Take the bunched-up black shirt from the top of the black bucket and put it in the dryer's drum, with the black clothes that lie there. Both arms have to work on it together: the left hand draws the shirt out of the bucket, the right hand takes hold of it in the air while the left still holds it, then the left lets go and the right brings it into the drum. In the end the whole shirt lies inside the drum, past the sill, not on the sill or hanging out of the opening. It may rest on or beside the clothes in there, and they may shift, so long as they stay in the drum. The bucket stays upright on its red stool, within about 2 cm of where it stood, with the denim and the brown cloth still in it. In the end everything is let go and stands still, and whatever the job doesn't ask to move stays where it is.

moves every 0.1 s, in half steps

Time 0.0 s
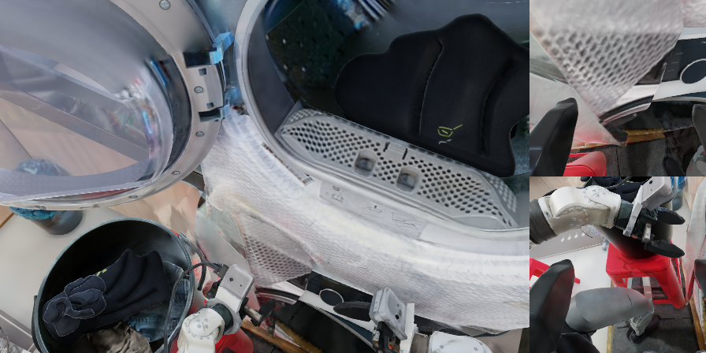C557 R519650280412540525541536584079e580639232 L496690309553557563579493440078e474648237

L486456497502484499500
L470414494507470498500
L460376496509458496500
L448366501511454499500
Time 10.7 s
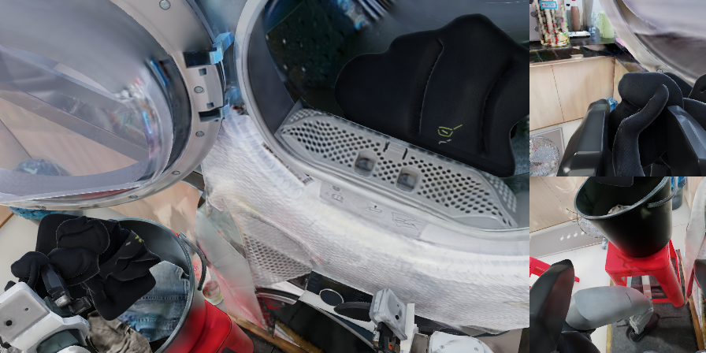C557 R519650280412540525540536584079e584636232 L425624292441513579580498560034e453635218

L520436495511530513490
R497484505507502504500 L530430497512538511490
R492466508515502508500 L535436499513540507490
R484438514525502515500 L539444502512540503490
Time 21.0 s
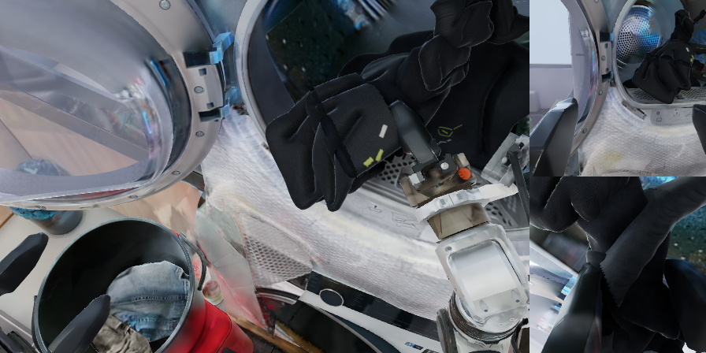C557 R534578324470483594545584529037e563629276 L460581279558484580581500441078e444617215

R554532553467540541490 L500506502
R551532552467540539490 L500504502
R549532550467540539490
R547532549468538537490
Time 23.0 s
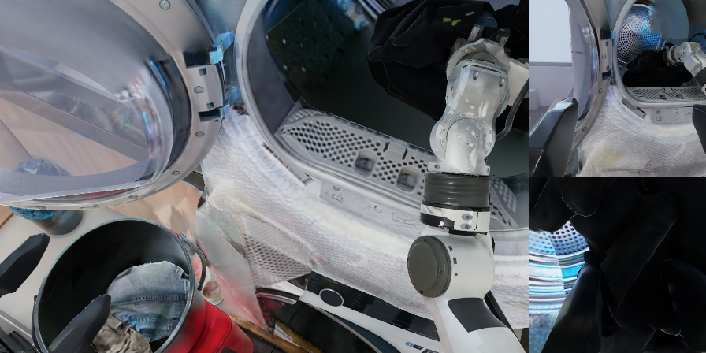C557 R572591368536526590493597475037e550603288 L460581279558485580581499441078e444617215

R495530503488498499490
R492528500488498499490
R492528500488496499490
R492526500488496499490
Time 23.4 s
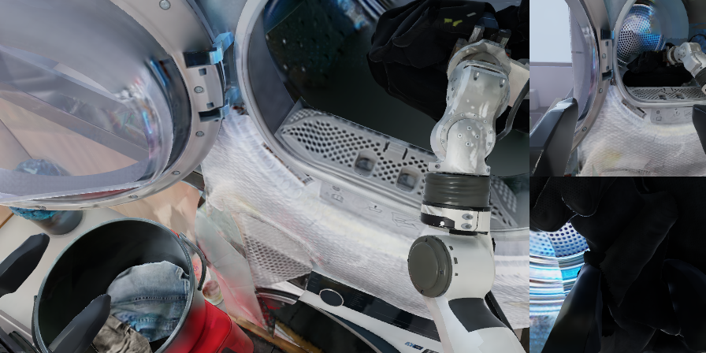C557 R572591368536526589492597475037e550603288 L460581279558485580581499441078e444617215

R489526501488496499490
R489526501488496499490
R489526501488496499490
R487524501488496499490
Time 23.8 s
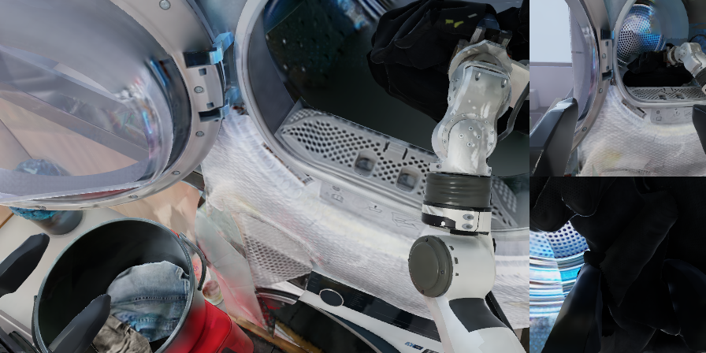C557 R573592368536527589492596475037e550603288 L460581279558485580581499441078e444617215

R487522503488496499490
R487524503488496497490
R487524503490496498490
R487522501490496498490
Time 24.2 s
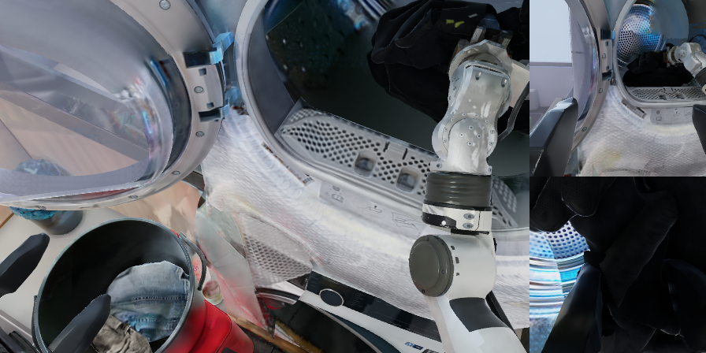C557 R573592368537527589492596475037e550603288 L460581279558485580581499441078e444617215

R485522500490496499490
R485522500488496499490
R487522501488496499490
R485524500488496499538
R485524500488496499538
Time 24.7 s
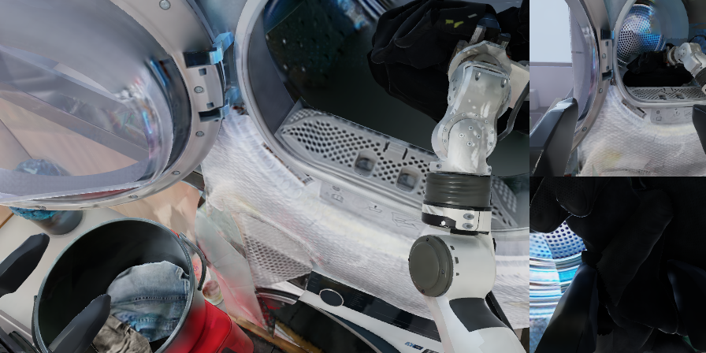C557 R572593368536528589491596473052e550603288 L460581279558485580581499441078e444617215

R487520501490496498532
R494514500493498496512
R491520502490496498500
R491520502490496498500
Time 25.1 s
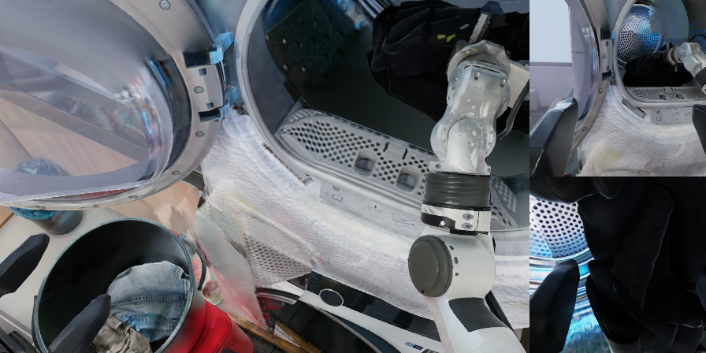C557 R572592368536528589491596474072e550603288 L460581279558485580581499441078e444617215

R491520502490496498500
R491520502492498498500
R491520502492498498500
R483512479495494497500
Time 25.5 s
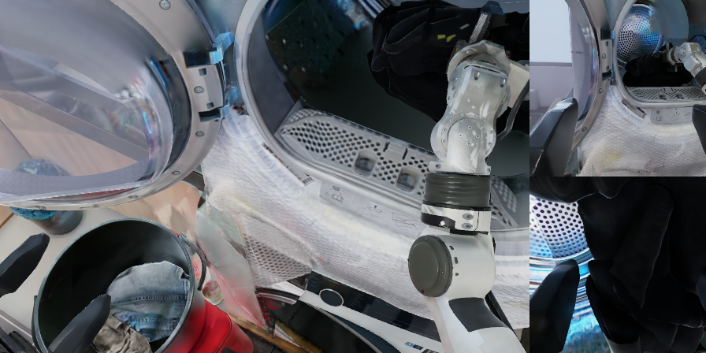C557 R572592368536527589491596474072e550604287 L460581279558485580581499441078e444617215

R470506457497492495500
R457494425501490494500
R449482408506488493500
R442464396514484485500
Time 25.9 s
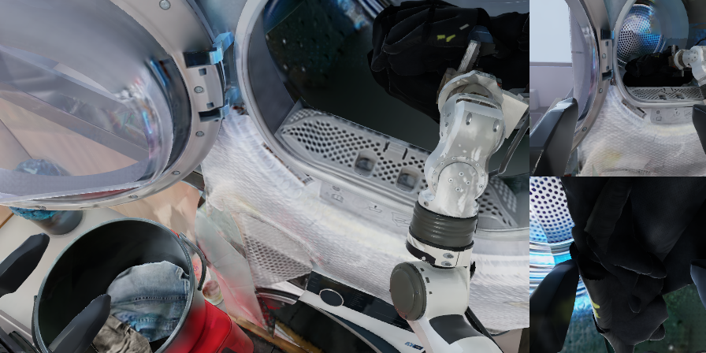C557 R565594356530528591493596472073e547616284 L460581279558485580581499441078e444617215

R439446393521478481500
R435434401529474474500
R433438408530470471500
R431446414529468468500
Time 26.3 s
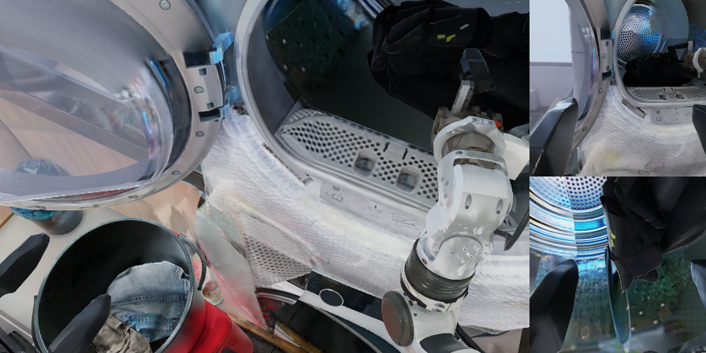C557 R556586339520513597507599485073e546624280 L460581279558485580581499441078e444617215

R431450416528468470500e485518486
R434456421526468472500e480512489
R440462427523472473500
R454468439519478474500
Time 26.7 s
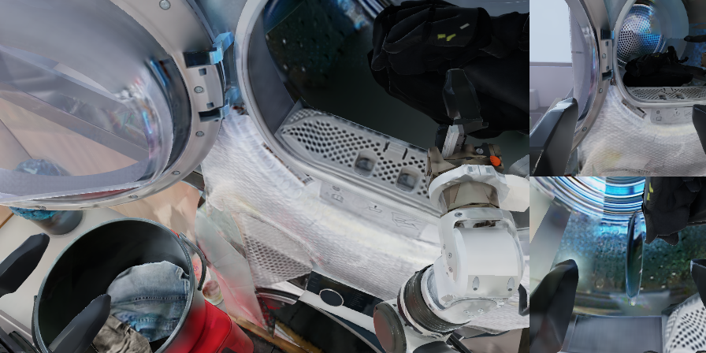C557 R546579326504497600522598502073e543626278 L460581279558485580581499441078e444617215

R454476447516480477500
R469486469510488484500
R489492487504496491500
R498496500502500492500
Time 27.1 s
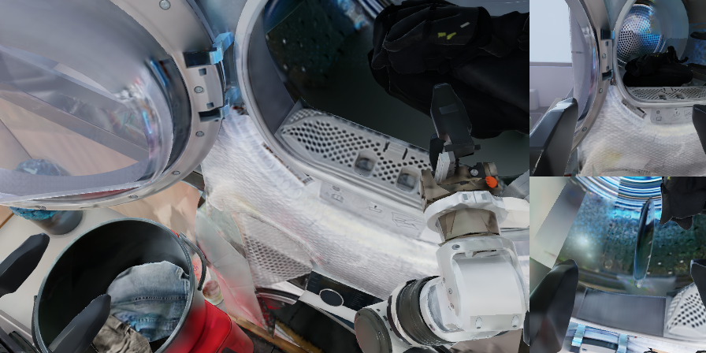C557 R542577321497492600527596509073e538625276 L460581279558485580581499441078e444617215

R496498501e501498502
R496498501501498494500
R492496500
R489498501
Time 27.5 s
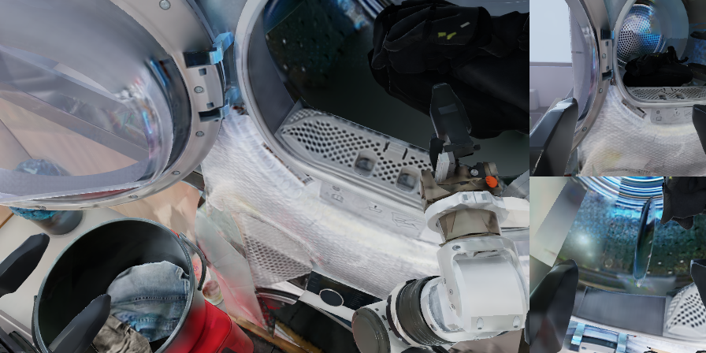C557 R542577321496492600528595509073e537625276 L460581279558485580581499441078e444617215

R496500501e508502502
Re512504503
hold
hold
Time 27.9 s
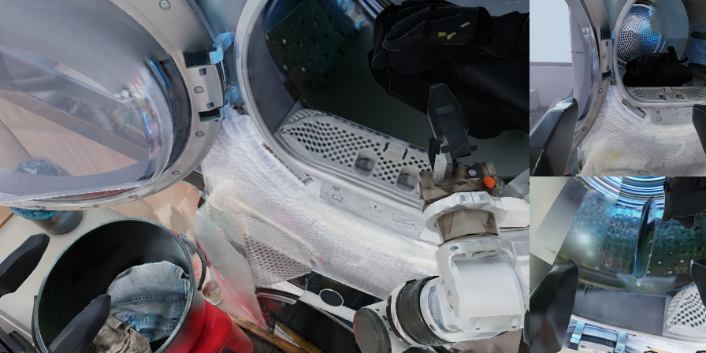C557 R541577321496491600529595510073e538625276 L460581279558485580581499441078e444617215

hold
hold
hold
hold
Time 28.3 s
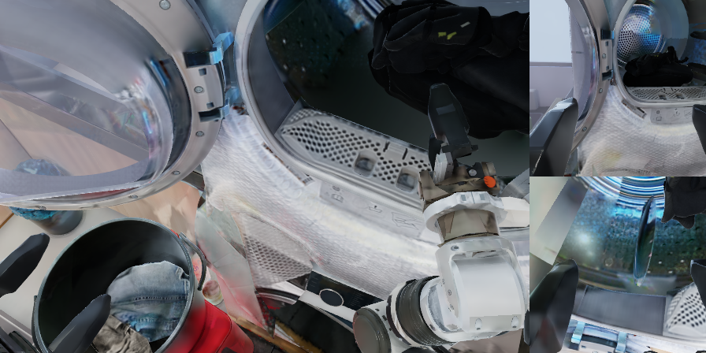C557 R541577321496491600529595510073e538625276 L460581279558485580581499441078e444617215

hold
hold
hold
hold
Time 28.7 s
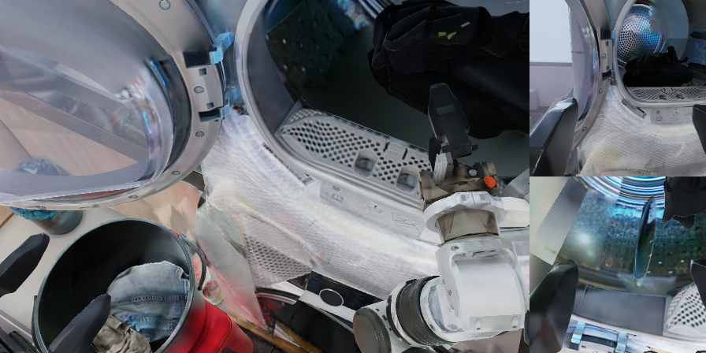C557 R541577321496491600529595510073e538625276 L460581279558485580581499441078e444617215

hold
hold
hold
hold
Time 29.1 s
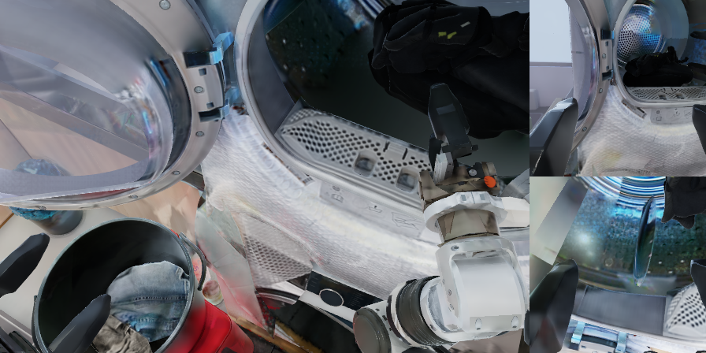C557 R541577321496491600529595510073e538625276 L460581279558485580581499441078e444617215

done
